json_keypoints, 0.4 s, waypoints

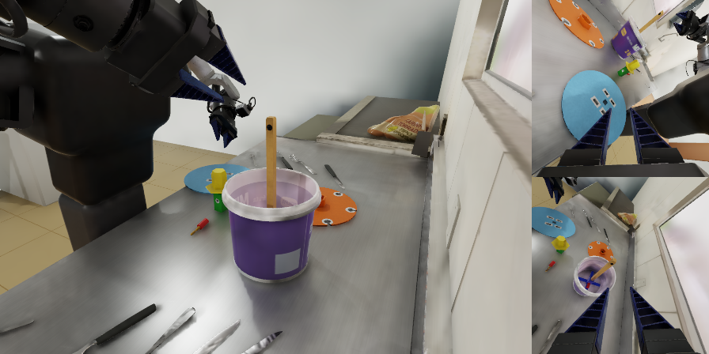R 421 -113 361, 22 84 -50, 77 16 61, 40. L 76 346 101, 53 -79 -32, -33 -53 78, 36. Camera 666 -477 424, -42 81 -41, 89 46 0
{"right": {"points": [395.2, -214.1, 420.6, 398.0, -118.2, 342.6, 444.2, -108.5, 379.1]}, "left": {"points": [13.1, 441.0, 139.0, 66.8, 331.3, 122.6, 85.4, 361.2, 79.2]}}

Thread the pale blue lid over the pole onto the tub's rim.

{"right": {"points": [395.1, -214.1, 420.6, 397.6, -118.3, 342.3, 444.5, -108.4, 379.2]}, "left": {"points": [-36.9, 449.8, 115.4, 38.6, 354.0, 98.4, 38.7, 378.7, 49.3]}}
